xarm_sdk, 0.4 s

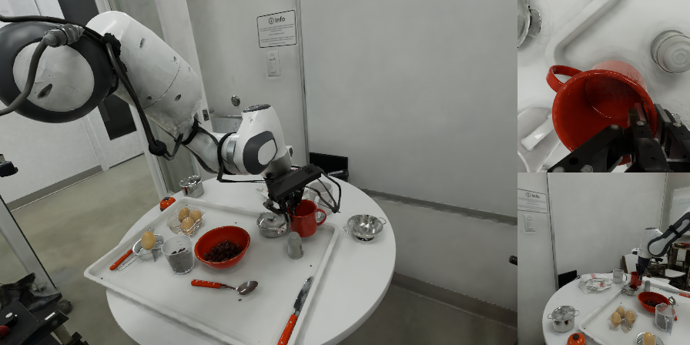R 732 -168 95, 15 -10 -98, -83 52 -18, 9. Camera 133 -518 585, 73 53 -43, 53 -84 -13
arm.set_servo_cartesian([732.5, -168.4, 95.1, -169.8, -0.4, -122.3])
arm.set_gripper_position(91)

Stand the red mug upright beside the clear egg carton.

arm.set_servo_cartesian([722.1, -167.6, 113.9, -171.2, -0.3, -121.5])
arm.set_gripper_position(3)
